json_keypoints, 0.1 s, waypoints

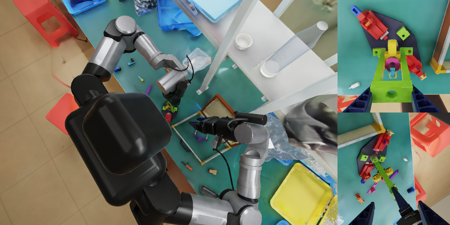R 295 -72 282, -32 52 -79, -87 16 46, 54. L 277 104 185, 0 0 -100, 1 -100 0, 46. Camera 118 -109 1044, 13 19 -97, 81 -58 0
{"right": {"points": [333.7, -133.7, 376.9, 327.6, -77.9, 264.6, 262.8, -65.7, 298.7]}, "left": {"points": [277.0, 103.6, 304.6, 277.8, 70.8, 184.5, 276.9, 136.8, 184.6]}}

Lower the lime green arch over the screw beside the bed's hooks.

{"right": {"points": [333.6, -133.6, 376.4, 327.3, -77.8, 264.1, 262.6, -65.8, 298.1]}, "left": {"points": [277.0, 104.0, 297.1, 276.9, 94.2, 177.1, 276.7, 114.2, 177.1]}}
